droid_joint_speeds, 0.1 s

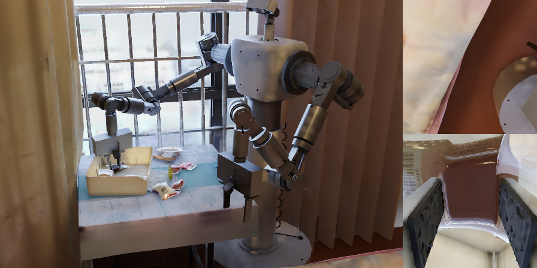R joints 159 -82 -122 -49 23 118 -73, 569 -346 27, -9 -22 -97, 100 -6 -7, 33. L joints -125 -84 107 -110 -23 140 -30, 487 422 136, 2 -2 -100, 1 -100 2, 94. Camera 1296 1410 860, -53 -78 -34, -83 56 0

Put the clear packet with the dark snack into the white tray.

[-0.02, -0.03, 0.02, 0.06, -0.03, -0.03, 0.12, 0.65, 0.00, 0.00, 0.00, 0.00, 0.00, 0.00, 0.00, 0.00]
